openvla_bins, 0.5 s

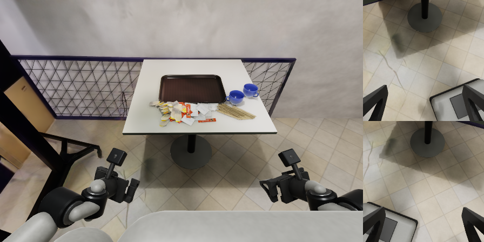R 310 197 602, -23 7 97, 94 -23 25, 89. L -188 195 601, 23 8 97, 94 25 -24, 89. Base. Camera 703, 0 -70 -72

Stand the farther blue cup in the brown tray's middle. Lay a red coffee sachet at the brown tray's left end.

128 128 128 128 128 128 253 128 128 128 128 128 128 253 148 128 128
